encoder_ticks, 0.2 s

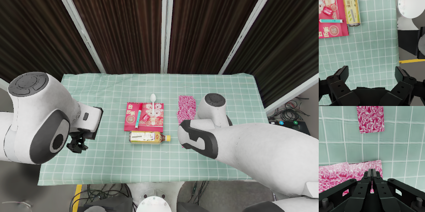R joints 1 9 7 -146 -1 148 49, 413 -186 62, -14 -1 -99, -99 -8 14, 1. L joints 0 -40 -1 -154 1 113 46, 322 247 296, -4 2 -100, -100 4 4, 85. Camera 182 -24 898, 42 4 -91, 9 -100 -1
2056,2155,2133,383,2041,3729,2609,1,2044,1596,2041,290,2057,3329,2573,85

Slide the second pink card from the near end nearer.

2082,2189,2139,389,2031,3754,2660,0,2044,1596,2041,290,2057,3329,2573,85
